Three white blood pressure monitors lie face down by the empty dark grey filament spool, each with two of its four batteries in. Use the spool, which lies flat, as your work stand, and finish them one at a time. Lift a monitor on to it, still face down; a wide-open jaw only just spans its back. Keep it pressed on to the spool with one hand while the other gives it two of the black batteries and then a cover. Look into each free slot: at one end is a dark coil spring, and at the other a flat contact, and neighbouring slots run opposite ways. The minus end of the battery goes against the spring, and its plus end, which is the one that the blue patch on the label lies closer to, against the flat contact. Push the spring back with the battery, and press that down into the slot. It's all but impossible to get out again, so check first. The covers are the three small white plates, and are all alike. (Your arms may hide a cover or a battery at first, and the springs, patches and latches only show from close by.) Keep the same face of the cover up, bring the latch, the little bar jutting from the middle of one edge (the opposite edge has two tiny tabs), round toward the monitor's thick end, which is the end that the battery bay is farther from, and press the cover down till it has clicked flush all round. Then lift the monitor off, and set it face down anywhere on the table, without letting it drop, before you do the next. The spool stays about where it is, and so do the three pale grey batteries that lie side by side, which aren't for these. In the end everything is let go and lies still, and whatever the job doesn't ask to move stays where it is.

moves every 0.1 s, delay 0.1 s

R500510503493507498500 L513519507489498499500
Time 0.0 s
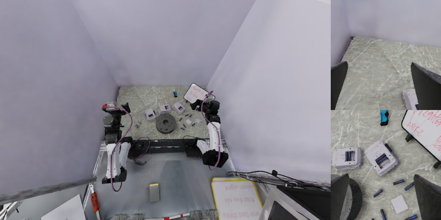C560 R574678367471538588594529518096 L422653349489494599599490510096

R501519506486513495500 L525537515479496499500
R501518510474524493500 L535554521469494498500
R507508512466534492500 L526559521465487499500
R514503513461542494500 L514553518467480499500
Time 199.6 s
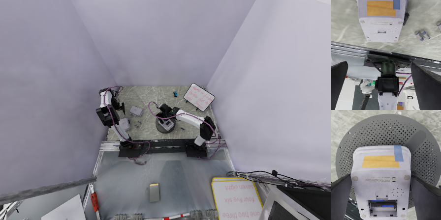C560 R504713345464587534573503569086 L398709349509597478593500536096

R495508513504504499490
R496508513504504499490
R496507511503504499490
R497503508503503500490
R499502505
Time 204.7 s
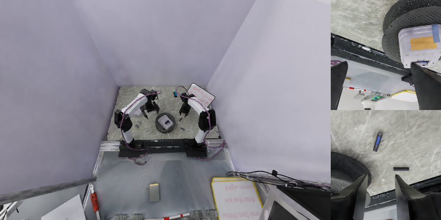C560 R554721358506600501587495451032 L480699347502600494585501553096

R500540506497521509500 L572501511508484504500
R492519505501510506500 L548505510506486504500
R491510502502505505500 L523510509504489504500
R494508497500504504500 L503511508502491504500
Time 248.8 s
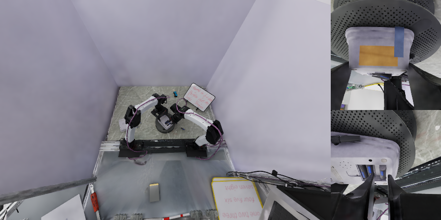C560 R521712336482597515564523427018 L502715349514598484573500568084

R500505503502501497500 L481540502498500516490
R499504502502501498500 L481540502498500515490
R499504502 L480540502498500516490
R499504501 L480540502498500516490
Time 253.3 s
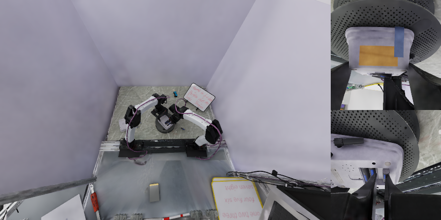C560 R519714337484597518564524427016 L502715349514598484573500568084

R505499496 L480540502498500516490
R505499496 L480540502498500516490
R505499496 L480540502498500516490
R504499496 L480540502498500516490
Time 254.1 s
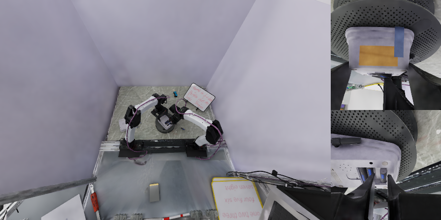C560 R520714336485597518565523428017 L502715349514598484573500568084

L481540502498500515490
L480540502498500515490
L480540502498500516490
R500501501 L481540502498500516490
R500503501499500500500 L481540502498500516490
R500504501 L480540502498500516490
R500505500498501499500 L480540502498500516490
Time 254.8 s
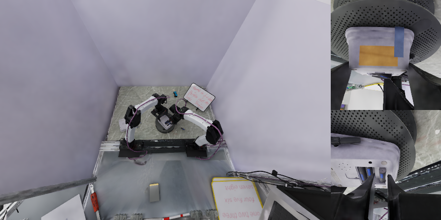C560 R521714336485597518566523428017 L502715349514598484573500568084

R500506500 L480540502498500516490
R500507500 L481540502498500516490
R500507500 L480540502498500515490
R500507500 L480540502498500516490
R500506501 L480540502498500516490
R500506501 L480540502498500516490
R500506501 L480540502498500516490
R500505501 L480540502498500516490
R499502501 L481540502498500516490
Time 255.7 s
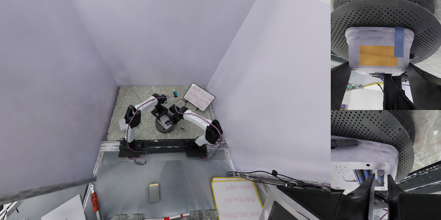C560 R521715336486598516566521428017 L502715349514598484573500568084

R499500502 L481540502498500516490
R499499502 L480540502498500516490
R499499502 L480540502498500516490
R498499502 L480540502498500515490
R498499501 L481540502498500516490
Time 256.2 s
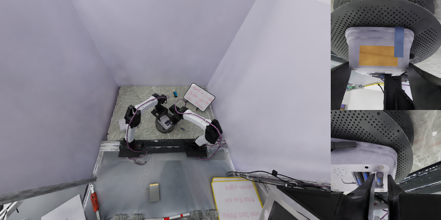C560 R521716336487598516566521428017 L502715349514598484573500568084

R498499501 L480540502498500516490
L480540502498500516490
L480540502498500516490
L481540502498500516490
R499499501500499500494 L481540502498500516490
R499499501500499500494 L480540502498500516490
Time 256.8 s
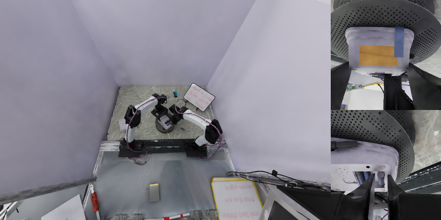C560 R521716336486598516565521427017 L502715349514598484573500568084

R499499501500499500483 L480540502498500516490
R499498501500499500487 L480540502498500516490
R500498500500499499491 L480540502498500516490
R500498501500499499491 L480540502498500516490
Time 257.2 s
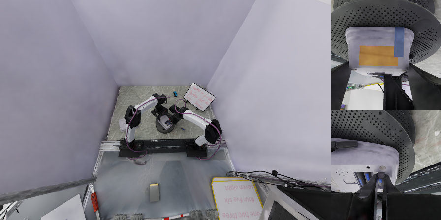C560 R521716336486598516565521427009 L502715349514598484573500568084

R500498501500500499491 L480540502498500516490
R499498500501500499491 L480540502498500516490
R499497500503500498491 L480540502498500516490
R499497500504501497491 L480540502498500516490
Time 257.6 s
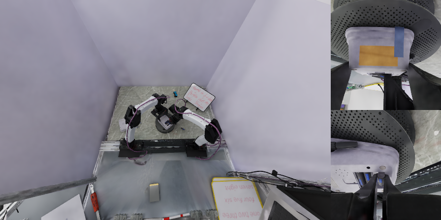C560 R521716336487598515565520427009 L502715349514598484573500568084

R499497500505501496491 L481540502498500516490
R496496497502501498491 L485540507500500514490
R493496494500501500491 L488539511502499512490
R491496491498501502491 L490539514503499511490
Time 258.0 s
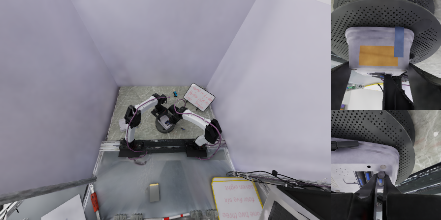C560 R520715336489598517566520427009 L502715349514598484573500568084

R490497491498500502491 L491539515504499511490
R488497489497500503491 L493539516504498510490
R487497488496499504491 L494538518504498510490
R485497486495499506491 L495538519505498509490
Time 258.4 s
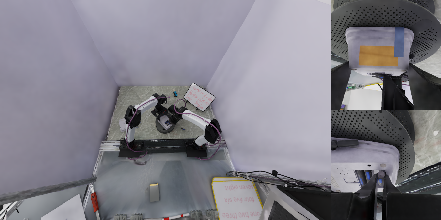C560 R520715336490598518565520427009 L502715349514598484573500568084

R483496484494498507491 L497537520505497508490
R482496483494498507491 L497537521506497508490
R482496483494498507491 L497537521506497508490
R482496484494498507491 L497537521506497508490
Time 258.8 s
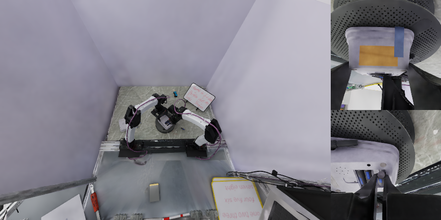C560 R520715336490598517564519426009 L502715349514598484573500568084

R482496484494497507491 L497537521506497508490
R482496484494497507491 L497537521506497508490
R482496484495497507491 L497537521506497508490
R482496484495497507491 L497537521506497508490
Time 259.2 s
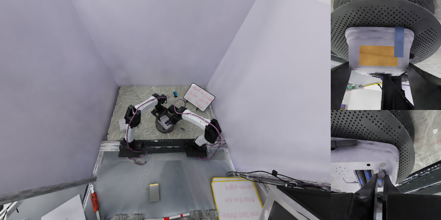C560 R520715336490598517564519426009 L502715349514598484573500568084

R483496485495497507491 L497537521506497508490
R484496485495497507491 L497537521506497508490
R484496485495496507491 L498537521506497508490
R484497485492497507491 L498537521506496508490
R484497485489497507491 L498537522506496508490
R485499486486496506491 L498537522506496508490
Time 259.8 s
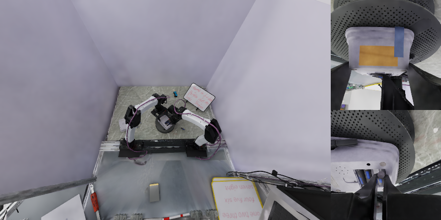C560 R520715335491598517564519425009 L502715349514598484574500568084

R486501486482496506491 L498537522506496508490
R487503487481496507491 L498537522506496508490
R487505488482496507491 L498537521506496508490
R488506488485496508491 L498537522506496508490
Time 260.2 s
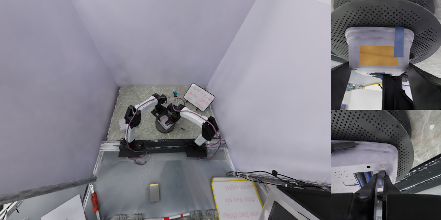C560 R520716336493599507564510424009 L502715349514598484574500568084

R489506488488496508491 L498537522506496508490
R489506489490496508491 L498537521506496508490
R489507489491496508491 L498537522506496508490
R490507489492496507491 L498537522506496508490
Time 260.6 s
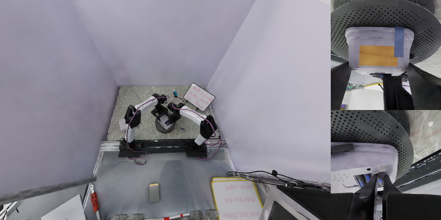C560 R520716336490600501564507424009 L502715349514598484574500567084

R490507489493497506491 L498537522506496508490
R490507489493497506491 L498537522506496508490
R490506489494497506491 L498537522506496508490
R490506489494497506491 L498537522506496508490
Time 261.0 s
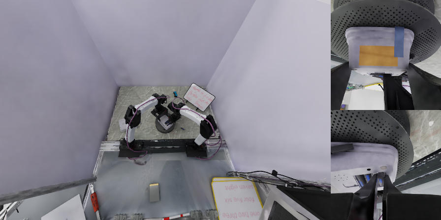C560 R520716336490599500565507424009 L502715349514598484574500567084

R490507489494497505491 L498537522506496508490
R490507489494497505491 L498537522506496508490
R490507489493497505491 L498537522506496508490
R494506493495498504491 L496538519505497509490
R498505497497499502491 L493539517504498510490
R502505501499500500491 L487540509501499513490
R505505504501501498491 L481540503498500515490
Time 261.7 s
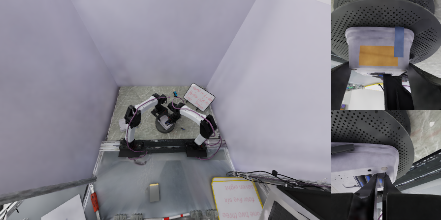C560 R520717336489599500565507425009 L502715349514598484574500567084

R505505504 L480540502498500516490
R503503503501501499514 L481540502498500516490
R502501501501501500509 L481540502498500516490
R502496500501501500508 L481540502498500516490
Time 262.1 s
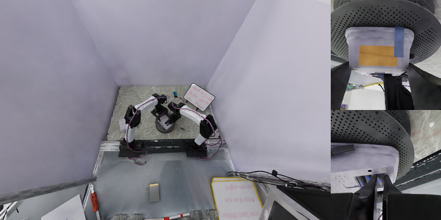C560 R519717337489599500565508425014 L502715349514598484574500567084

R505492497 L480540503498500516490
R506489497 L480540503498500516490
R506488497 L480540503498500515490
R506488499506501500500 L481540502498500516490
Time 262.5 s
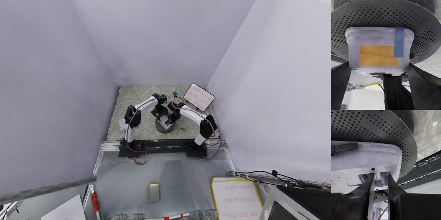C560 R519716337488599500565508425018 L502715349514598484574500567084

R506489499512501502500 L481540502498500516490
R505489500517501504500 L481540502498500516490
R507492502520501504500 L480540503498500516490
R506498506516502502500 L480540503498500516490
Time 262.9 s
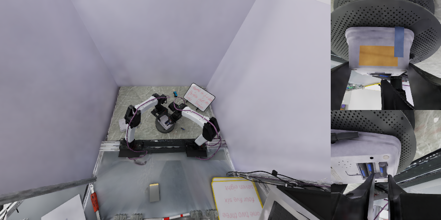C560 R519712335484598507566516426018 L502715349514598484574500567084

R505503509511503499500 L480540503498500516490
R505507509507503497500 L481540502498500516490
R506509507504503496500 L481540502498500516490
R507510505503502496500 L481540502498500515490
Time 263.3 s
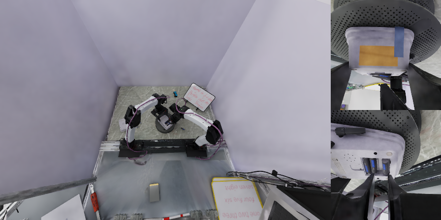C560 R518711336481597515565524428018 L502715349514598484574500567084

R508510504502502496500 L480540503498500516490
R508509503502502496500 L480540502498500516490
R508509503502502496500 L481540502498500516490
R508509503502502496500 L481540502498500516490
R508509503502502496500 L481540502498500515490
R507508503502502496500 L480540503498500516490
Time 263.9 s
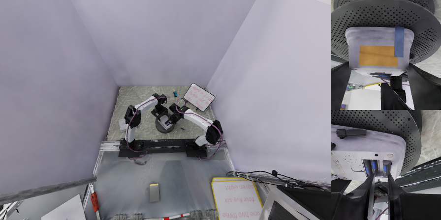C560 R519712336482597516565524428018 L502715349514598484574500568084

R505505503502502498500 L480540503498500516490
R502502502 L481540502498500516490
L481540502498500516490
L481540502498500516490
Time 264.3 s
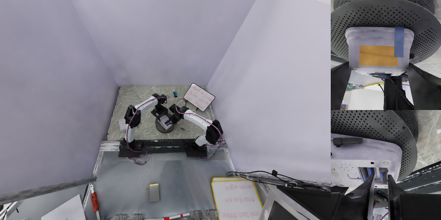C560 R520714337485597518565523427018 L502715349514598484574500568084

R500497500 L480540503498500516490
R500497500 L480540503498500515490
R500498499 L480540503498500515490
R500498499 L481540502498500516490
R500498499 L481540502498500516490
R500498499 L481540502498500516490
R500498499 L480540502498500516490
R500498499 L480540503498500515490
L480540503498500516490
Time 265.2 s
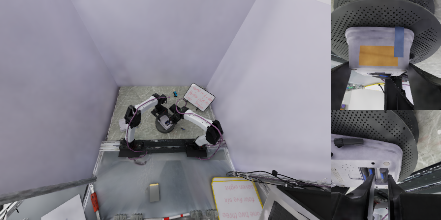C560 R520713337484597519564524427018 L502715349514598484574500568084

L481540502498500516490
L481540502498500516490
L481540502498500516490
R499501498499499500489 L480540503498500516490
R498501498499499500489 L480540503498500515490
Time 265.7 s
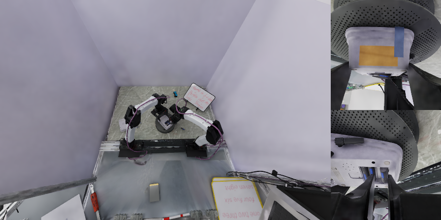C560 R520713337484597519564525427017 L502715349514598484574500568084

R498502498499500500493 L480540503498500516490
R498502498 L481540502498500516490
R499502498 L481540502498500516490
R499502498 L481540502498500516490
R499502498 L480540503498500515490
R499502498 L480540503498500516490
R499502498 L480540502498500516490
R499502498 L481540502498500516490
R499502499 L481540502498500516490
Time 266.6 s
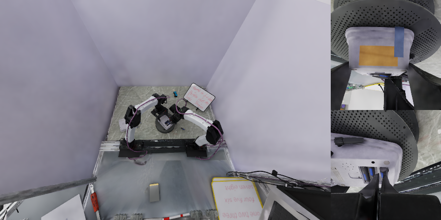C560 R520713337484597519564524427005 L502715349514598484574500568084

L481540502498500516490
L480540503498500516490
L480540503498500515490
L480540503498500516490
L481540502498500516490
L481540502498500516490
L481540502498500515490
L480540503498500516490
R500502500499499499500 L480540502498500516490
R500503500 L481540502498500516490
R500504500499499498500 L481540502498500516490
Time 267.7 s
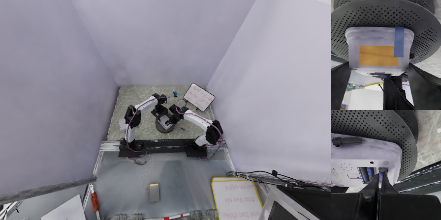C560 R520714336485597518564523427005 L502715349514598484574500568084

R500504500 L480540502498500516490
R500504500499499498500 L480540503498500516490
R500504500 L480540503498500516490
R501506500499499498500 L481540502498500515490
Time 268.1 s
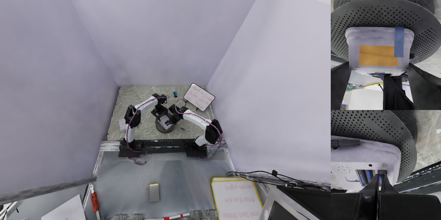C560 R520715336485598516564522427005 L502715349514598484574500568084

R501507500498499497500 L481540502498500515490
R501506500499499497500 L481540502498500516490
R501504500 L481540502498500516490
L481540502498500516490
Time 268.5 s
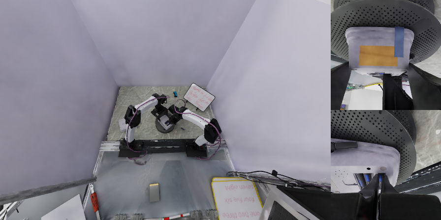C560 R520717336487598515565520426005 L502715349514598484574500568084

L480540503498500516490
L480540503498500515490
L480540503498500516490
L481540502498500516490
L481540502498500516490
R499502498500499500500 L481540502498500515490
R496504495 L480540503498500516490
R496504495500499501494 L480540503498500516490
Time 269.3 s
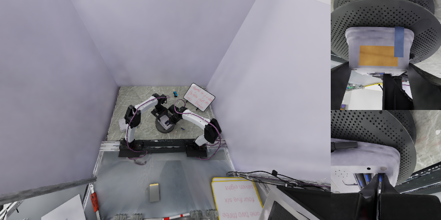C560 R520717336487598515565520427005 L502715349514598484574500568084

R496504495500499501494 L481540502498500516490
R497504496 L481540502498500515490
R498505498 L481540502498500515490
R499505499 L481540502498500516490
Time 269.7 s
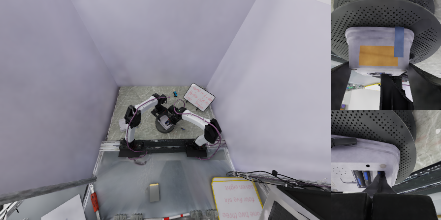C560 R519717335487598516567520428000 L502715349514598484574500568084

R499505499 L481540502498500516490
R504512498498501498500 L481540502498500516490
R508520497497502495500 L480540503498500515490
R508520497497502495500 L480540503498500515490
R508519497497502495500 L480540502498500516490
R504507499499502498500 L481540502498500516490
R500495501501501502500 L481540502498500515490
R501488500501501502514 L481540502498500516490
R502482498500501501514 L480540502498500516490
R509467498501495501513 L481540502498500516490
R516453496501489499500 L480540503498500515490
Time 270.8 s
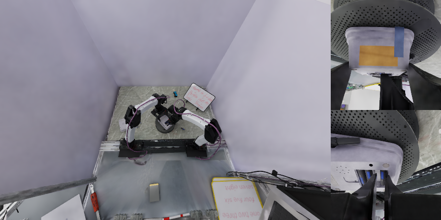C560 R519716335487598516566521428012 L502715349514598484574500568084

R530456495503472498500 L480540503498500516490
R543464494505459497500 L481540502498500516490
R554480490505448496500 L481540502498500516490
R556489486506441495500 L481540502498500515490
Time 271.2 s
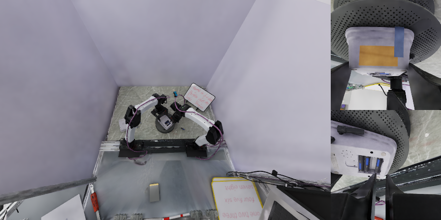C560 R526707336486598516581521445013 L502715349514598484574500568084

R552501485506437496500 L480540503498500516490
R549509484507435496500 L480540503498500516490
R542519487508434498500 L481540502498500515490
R536526491510433501500 L481540502498500516490
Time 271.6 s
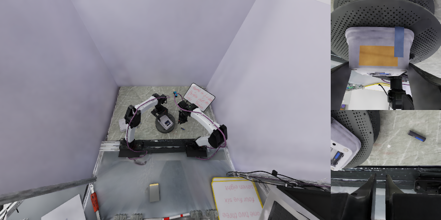C560 R542709332485598512599516494013 L502715349514598484574500568084

R528535496512433505507 L481540502498500516490
R522541502513434508507 L481540502498500516490
R517545506514434511509 L480540503498500516490
R514546509515435513500 L480540503498500516490
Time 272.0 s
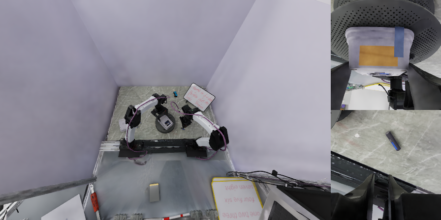C560 R554722327481598503585515550020 L502715349514598484574500568084

R506534512513451512500 L480540502498500516490
R499523514511468510500 L481540502498500516490
R492510515509482509500 L481540502498500515490
R491504513507491508500 L481540502498500515490
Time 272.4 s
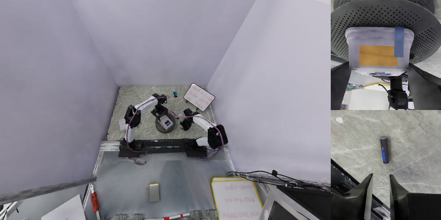C560 R558734327475597498555516582023 L502715349514598484574500568084

R493501508505495507500 L480540503498500516490
R494500505503497506500 L481540502498500516490
R495498503502499506500 L481540502498500516490
R495498503502499505500 L481540502498500516490
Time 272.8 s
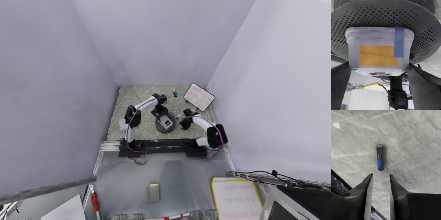C560 R558735329473596500550513586023 L502715349514598484574500568084

R495497502501500505500 L480540503498500515490
R496497502501500505500 L480540503498500516490
R496497501501500505500 L480540502498500516490
R497498501501500504500 L481540502498500516490
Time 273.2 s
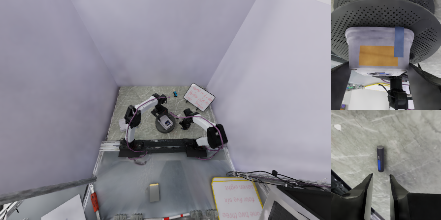C560 R557735330471596501549515586023 L502715349514598484574500568084

R498498501 L481540502498500516490
R498498501 L481540502498500516490
R500498502 L480540503498500516490
L480540503498500516490
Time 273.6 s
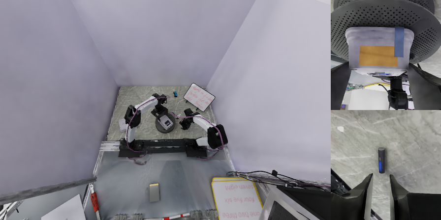C560 R556735330468595501548515586023 L502715349514598484574500568084

L480540503498500515490
L481540502498500515490
L481540502498500516490
R499504499 L481540502498500516490
R499507498 L481540502498500516490
R498510498 L480540503498500515490
R497512497 L480540503498500516490
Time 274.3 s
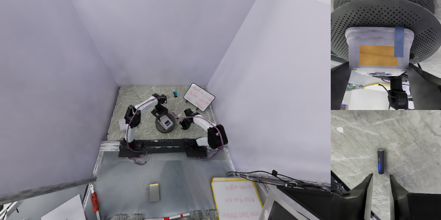C560 R556735330468595502548515586023 L502715349514598484574500568084

R497509498 L480540502498500516490
R498510499 L481540502498500516490
R498511498 L481540502498500515490
R498511498 L481540502498500515490
